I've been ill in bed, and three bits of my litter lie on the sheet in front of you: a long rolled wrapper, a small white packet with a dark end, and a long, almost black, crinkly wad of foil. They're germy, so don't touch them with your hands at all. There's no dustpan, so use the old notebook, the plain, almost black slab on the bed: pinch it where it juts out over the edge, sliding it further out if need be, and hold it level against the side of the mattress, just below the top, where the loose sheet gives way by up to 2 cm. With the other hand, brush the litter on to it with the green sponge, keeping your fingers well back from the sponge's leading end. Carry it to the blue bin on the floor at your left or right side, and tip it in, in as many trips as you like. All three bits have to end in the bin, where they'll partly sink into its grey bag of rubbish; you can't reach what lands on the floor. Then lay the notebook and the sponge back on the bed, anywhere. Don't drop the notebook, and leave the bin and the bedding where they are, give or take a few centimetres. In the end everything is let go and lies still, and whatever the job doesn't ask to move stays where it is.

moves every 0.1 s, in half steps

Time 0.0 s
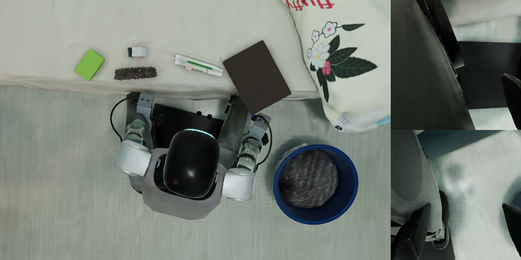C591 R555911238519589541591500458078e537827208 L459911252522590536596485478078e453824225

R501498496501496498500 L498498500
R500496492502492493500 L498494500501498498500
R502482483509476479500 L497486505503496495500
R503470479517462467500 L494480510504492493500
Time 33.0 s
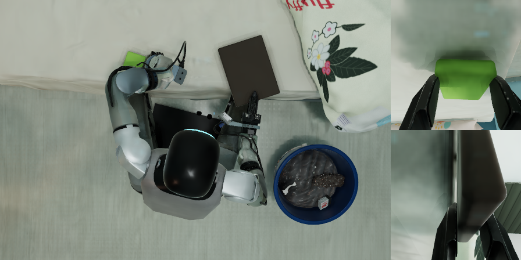C591 R547860270512503599500400503020e545823194 L459862289463592508470496405050e452789268

R496504516 L504496517506500501490
R497502511 L504494516506500501490
R497500511 L504494516506500501490
R495500512 L504494516506500501490
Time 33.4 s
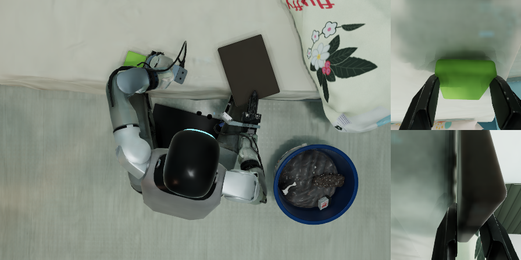C591 R548860270512502599499400502020e545823195 L459862290462592508470496405050e452789268

R494500510 L503494514
R496498509 L503494512
R497498511 L502494508
R496498509 L501496506
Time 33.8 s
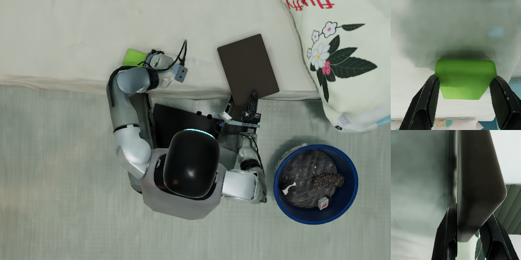C591 R547860271511502599500400502020e545823196 L459862291462592510470498405050e452789268

R498498507
hold
hold
hold
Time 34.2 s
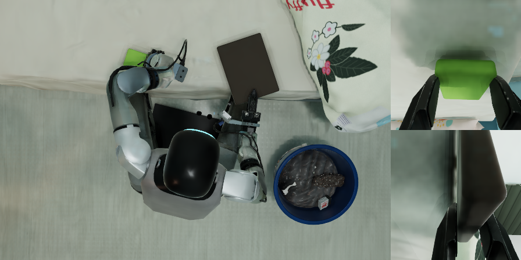C591 R547860271511502599500400502020e545824196 L459861291462592511470499405050e453789268

hold
hold
R500500500500500500527 L500500500500500500529
R500500500500500500527 L500500500500500500529
R500498500502500500521 L500500500500500500523
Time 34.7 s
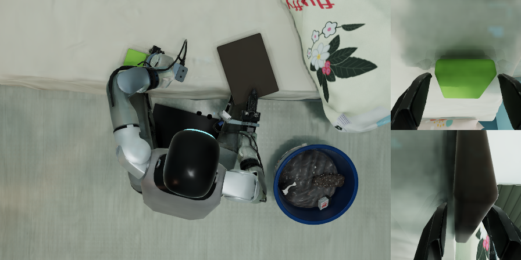C591 R547861271511503599500400503042e545824196 L459861291462592511470499405072e453789268

L500500500500500500505
hold
hold
hold
R502500493 L500492498
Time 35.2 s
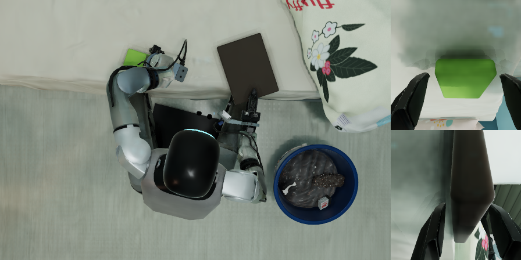C591 R547860271511502599500400502045e544824196 L459861291462592511470499405077e452788268

R501500487 L500486498
R502500473 L499466496
R501498461 L500450490
R501496446 L497440488
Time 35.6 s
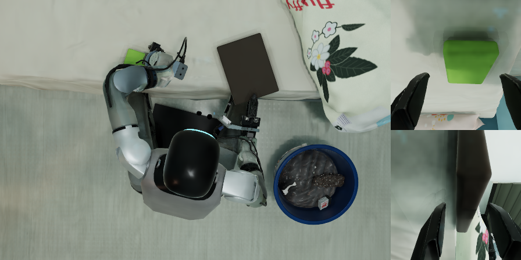C591 R547861266512503599500400503045e545823192 L459854293462592513470501405077e451784269

R500494442 L496442483
R499494445 L496458484
R498494451 L498474484
R499496463 L499490488
